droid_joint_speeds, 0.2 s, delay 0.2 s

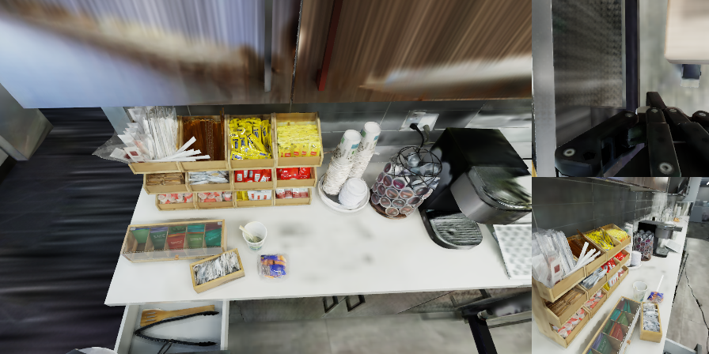R joints 73 32 4 -143 -59 150 44, 112 331 -102, 33 -27 -90, -94 -4 -34, 0. Camera 160 -2 943, 61 0 -79, 1 -100 1

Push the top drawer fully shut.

[0.03, 0.10, -0.22, 0.19, -0.21, -0.14, 0.07, 1.00]
